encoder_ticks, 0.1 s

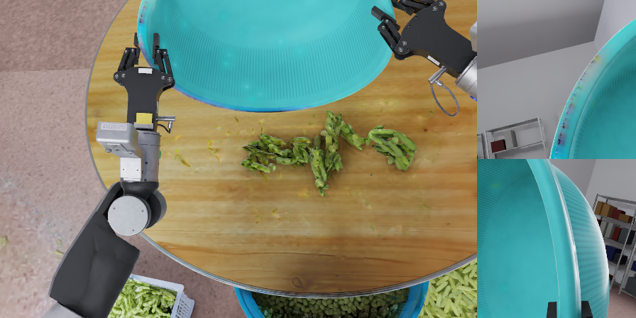R joints 41 18 -17 -69 21 -4 39, 657 -60 373, 63 75 20, 70 -66 26, 18. L joints -26 44 34 -89 -27 -20 25, 622 292 371, 89 -5 44, 4 -98 -20, 21. Camera 152 9 857, 47 21 -86, 10 -98 -19
2513,2253,1857,1260,2282,1998,2494,18,1755,2545,2431,1035,1744,1824,2337,21

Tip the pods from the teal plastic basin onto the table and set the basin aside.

2551,2238,1843,1259,2290,2115,2480,0,1734,2580,2412,1011,1658,1919,2288,0
